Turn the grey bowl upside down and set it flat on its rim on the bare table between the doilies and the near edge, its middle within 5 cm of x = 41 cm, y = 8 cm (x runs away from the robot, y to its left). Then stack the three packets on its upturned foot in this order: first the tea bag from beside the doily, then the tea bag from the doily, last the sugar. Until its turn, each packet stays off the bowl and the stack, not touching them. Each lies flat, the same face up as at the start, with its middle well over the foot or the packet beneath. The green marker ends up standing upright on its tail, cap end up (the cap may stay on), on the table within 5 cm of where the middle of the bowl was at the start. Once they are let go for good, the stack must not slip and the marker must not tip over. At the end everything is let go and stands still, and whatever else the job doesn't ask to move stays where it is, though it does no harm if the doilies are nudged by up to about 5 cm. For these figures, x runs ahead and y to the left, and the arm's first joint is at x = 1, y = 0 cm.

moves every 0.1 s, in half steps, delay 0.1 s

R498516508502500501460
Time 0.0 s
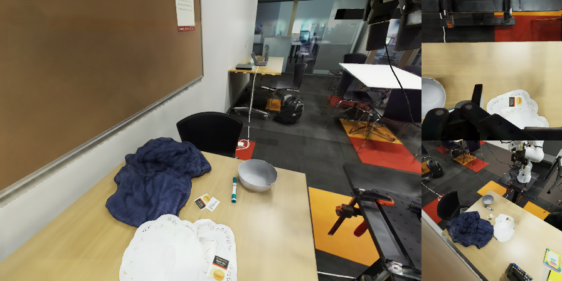C533 R560510319517597483463491408088e662438293

R494532517504500501460
R486574537508498502462
R478608560511498504472
R476640579513496504481
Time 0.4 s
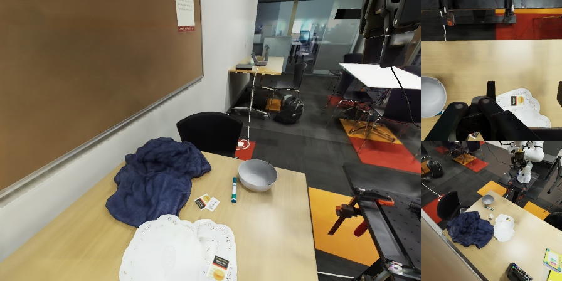C533 R559515320516598485463492407060e661438293

R475656589513496504491
R476662593515496505500
R474660593515496505500
R474658593515494505500
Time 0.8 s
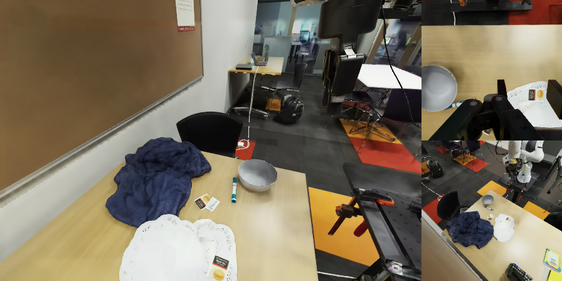C533 R555537331514599491464497407046e654437296

R472656592515494505500
R471658594516494503500
R471658594516494503500
R471660594516494503500
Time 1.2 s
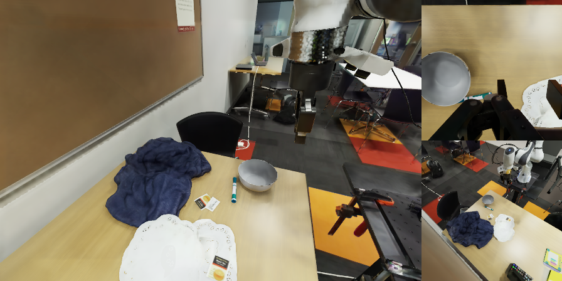C533 R551560343511599499465503406046e640437301

R469660595515494505500
R469662595515494505500
R468662597515494505500
R466662596516496503500
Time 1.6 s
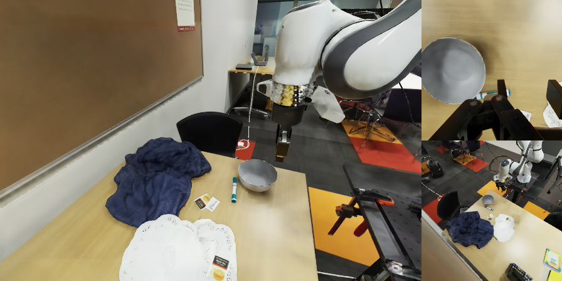C533 R548584355509599506467509406046e622442310

R462662597516498503500
R463658589516498503500
R465654581513498504500
R471636564510500503500
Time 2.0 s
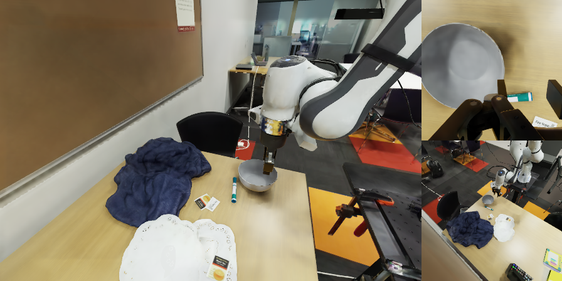C533 R546606366507599512469514406046e605453318

R477618551508500502500
R481584540
R483556532
R485528527
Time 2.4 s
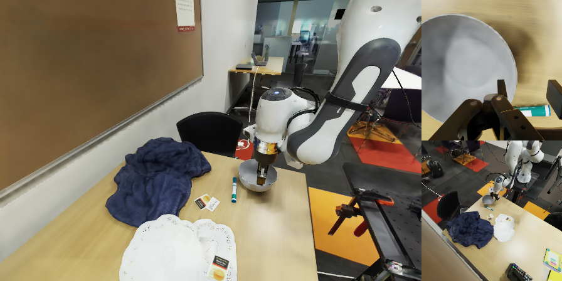C533 R545624371507599515469516406046e593465324

R487510521
R487500519
R490498518
R491498516
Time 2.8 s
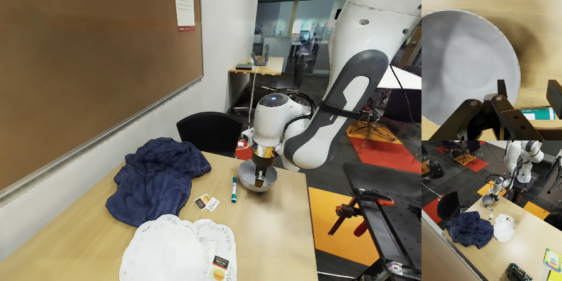C533 R544626372507599515469517406046e591468325

R493498515
R494500513
R497500510
R498502506
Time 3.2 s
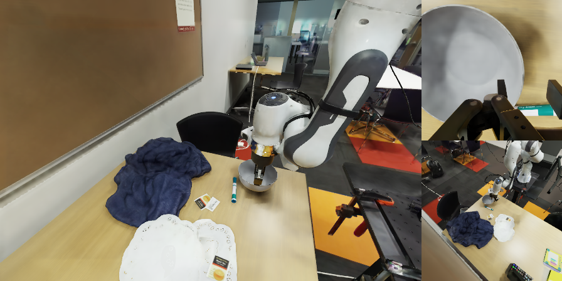C533 R543626373506598516469517407046e591468325

hold
hold
hold
hold
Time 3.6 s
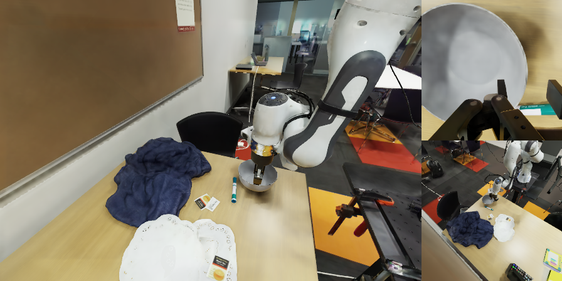C533 R543626374506598516469517407046e590469326

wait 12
R499522497
R499542497
R499544497
R497554501
R496552505
R496548507
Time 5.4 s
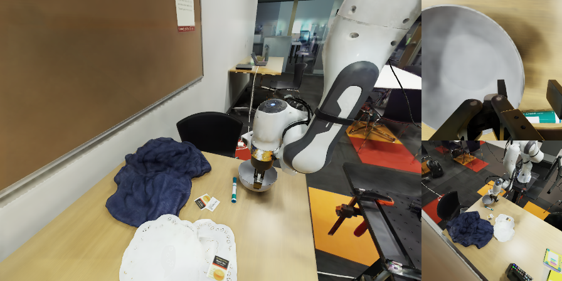C533 R543631373506599516469517406046e588472327

R496538507
R496532507
R498528508
R497526510
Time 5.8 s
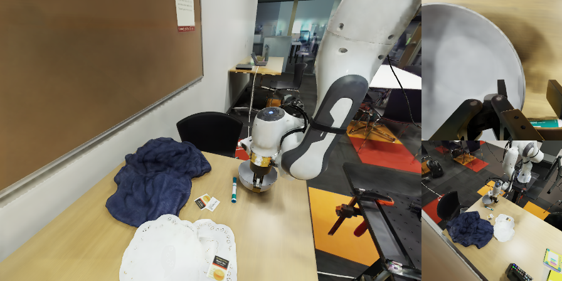C533 R543636373506599516469517406046e586476328

R499524510
R499526510
R501526511
R501520511
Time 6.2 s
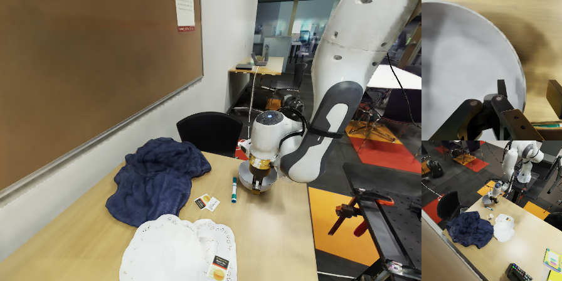C533 R543639373506599516469517406046e584479328

R501514511500502500460
R499508510500502500460
R499506510500502500460
R501504509500502500467
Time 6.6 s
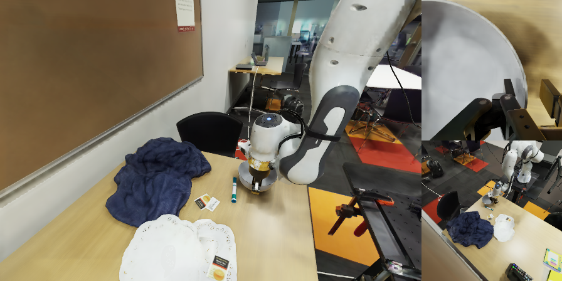C533 R543641374506598516469517406028e584480329

R502504507500502500477
R503504505500502500487
R503504503
R504506501
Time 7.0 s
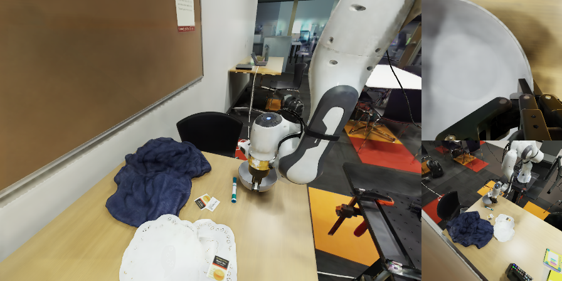C533 R543641375506598516469517407004e584481329

R502504501
R502504501
R502504501
R502504501
R503504499
R503504499
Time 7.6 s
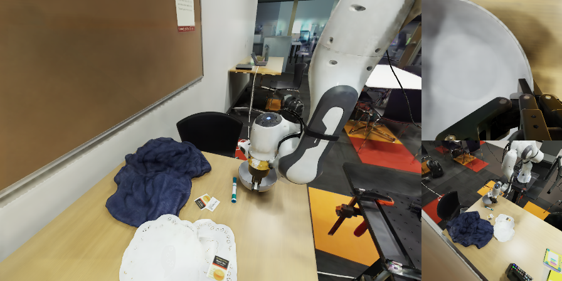C533 R543641375506598516468517407004e584481329

R504504499
R504504499
R504504499
R504504499
R504504499
R504504499
R504504499
R503472490491500501497
R504440482484500505497
R504414461470498509497
R507390441460496512497
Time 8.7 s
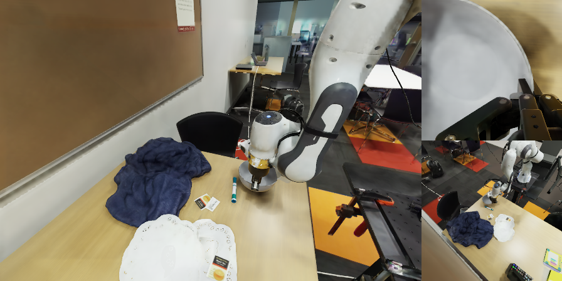C533 R542640374505599513467514407004e587479332

R510380423455494515497
R516378413453492516497
R520388408451490515497
R523400404451490515497
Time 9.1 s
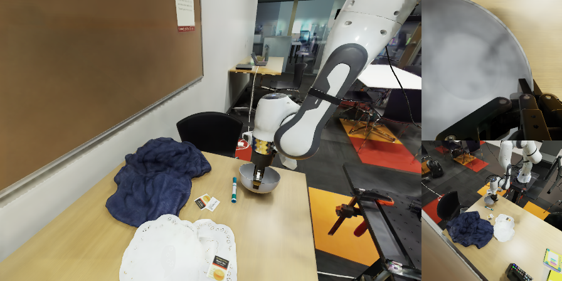C533 R541628365496599490465489407004e602471344

R524412407451490515497
R523420409450490517497
R523424409450488517497
R521428410452488518497
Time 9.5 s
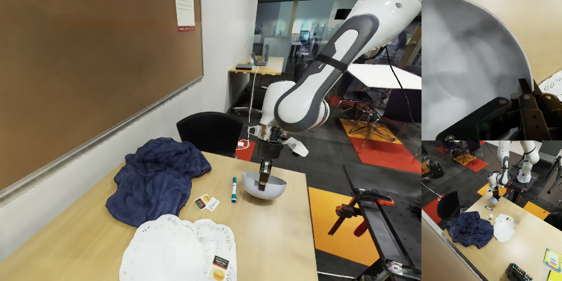C533 R541618353488592463468461414004e617467351

R517436409452490518497
R515446408450490517497
R514458406448490519497
R513466408448492519497
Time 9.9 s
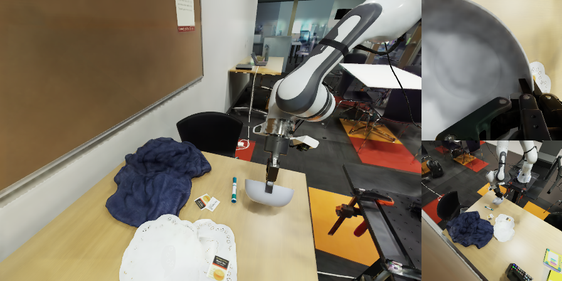C533 R543609342481579442473439426004e628468357

R509476408448492519497
R506480411445492520497
R501482412445494520497
R499482413444494522497
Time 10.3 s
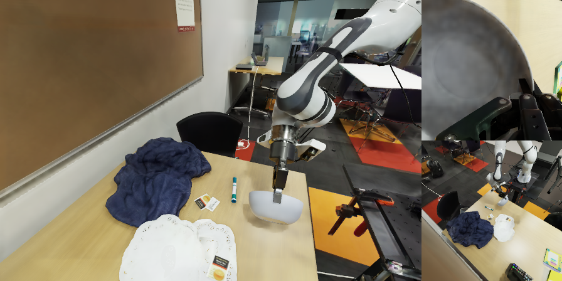C533 R545606330477560423480420444004e634475364

R499480413444494522497
R501480414444494522497
R503484415443496521497
R504490417443496521497
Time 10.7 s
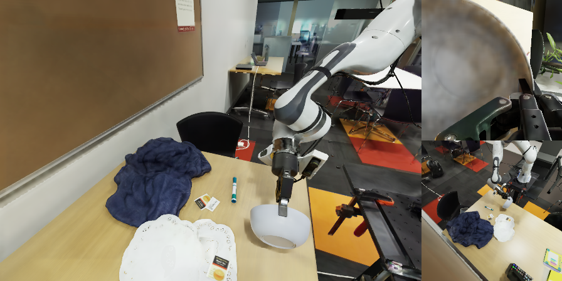C533 R544605319473535410488406467004e638489372

R508498418443496519497
R508506418443496519497
R507512420443496519497
R508516425448496519497
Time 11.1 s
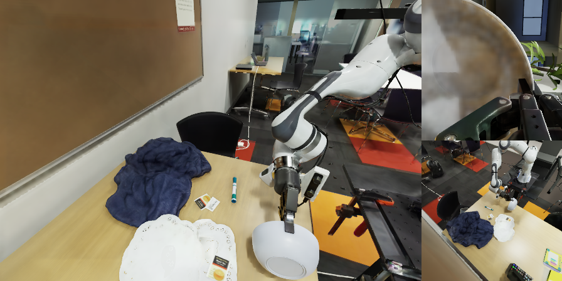C533 R545605308471508405496400493004e640507376

R506512443460494514497
R505516453469494511497
R507516465478492510497
R512516470482492509497e453534491
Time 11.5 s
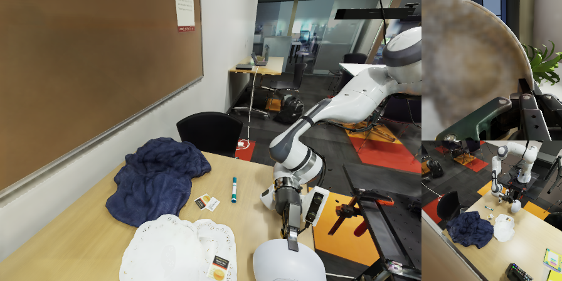C533 R544609300470487406502401513004e639524377

R516516478489490507497e449512490
R516518484494490504497
R517522487501490503497
R519528487506490502497
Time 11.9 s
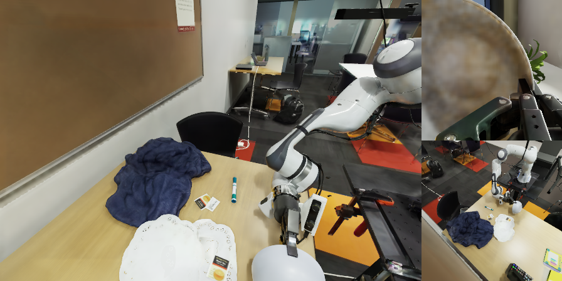C533 R543610298470479407505402520004e636530376

R519532487506492500497e454484493
R520538485508492501497e450482492
R520538485508492501497
R522536484511490499497
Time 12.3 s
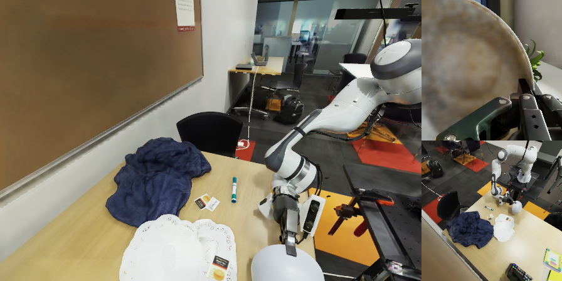C533 R543611299470477407506403523004e634530376

R522536484513490500497
R522536484513492498497
R524536485513492498497
R524536485513492498497
R524536485513492498497
R524536485513490498497
R528544503515490499514
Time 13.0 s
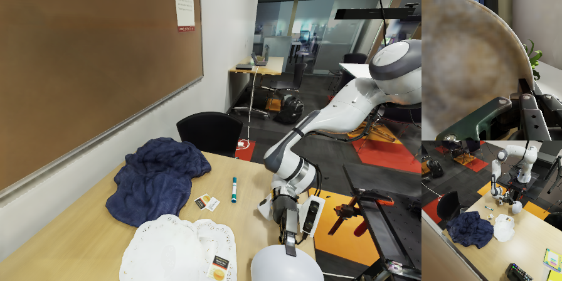C533 R543611299470476408506403523004e633530375

R536552520518490497500
R538558533523490495500
R539554540525490494491e465452497
R539552542530488493494e461442498
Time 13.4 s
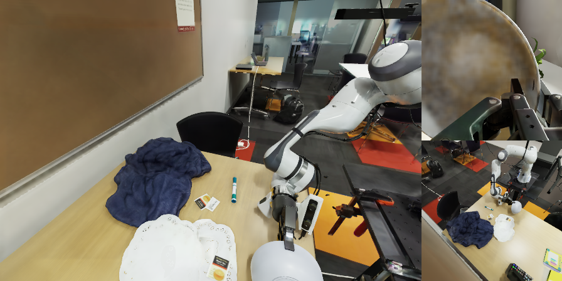C533 R544614303469479407505402520017e633530375

R539548540532486493500
R533544540537486491507
R531544548541486490506
R527538545544488489513
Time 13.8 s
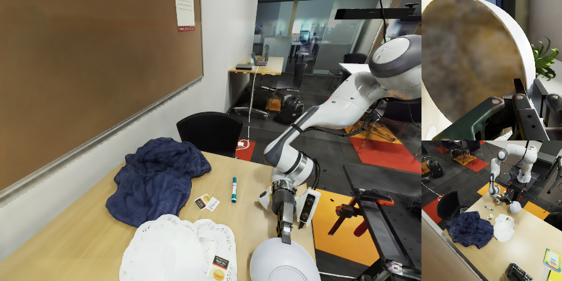C533 R545619309468488406503401512017e632526376

R526522536544486489508
R529526528546486488520
R532516517544484487514
R536524505547484486527
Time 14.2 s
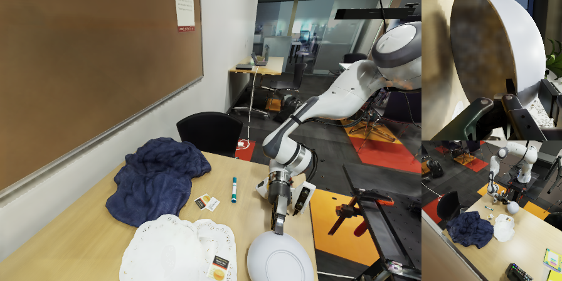C533 R544625317467505406498400495035e629519376

R539528498547484484518
R540536488548484482533
R540542481548484482525
R538542479544484483530
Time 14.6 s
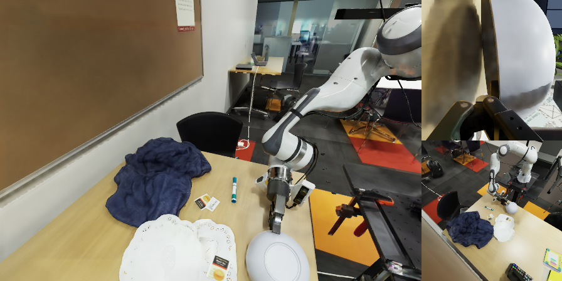C533 R543631319468526409492403475063e626511374

R538540479538486485520
R540532494532486487512
R541524509525488489500
R543512524526490490500
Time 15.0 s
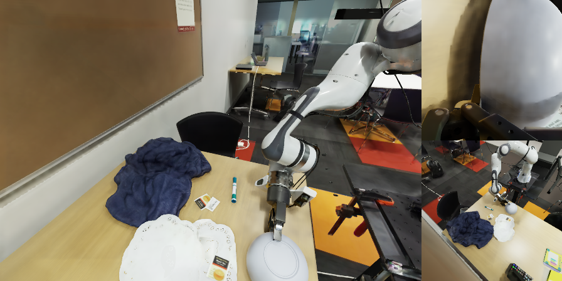C533 R544639317471542414488409460088e621507372

R543504535529490488500
R543502541536490486500
R545502542541488484500
R544502533537488485500
